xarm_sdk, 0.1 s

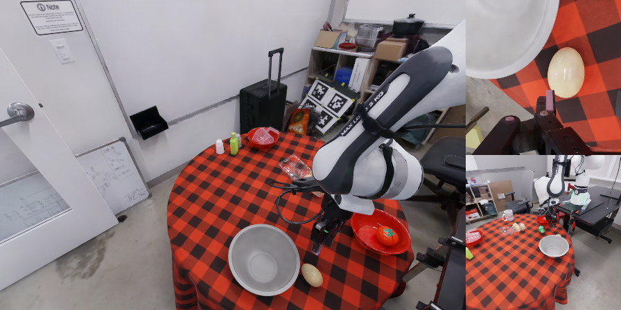R 421 90 109, -9 36 -93, -18 -93 -34, 54. Camera 365 443 674, 58 -51 -63, -69 -73 -5
arm.set_servo_cartesian([421.3, 89.6, 109.4, -160.1, 8.5, -7.7])
arm.set_gripper_position(517)

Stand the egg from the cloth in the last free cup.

arm.set_servo_cartesian([416.2, 99.9, 109.1, -159.6, 9.6, -7.2])
arm.set_gripper_position(508)
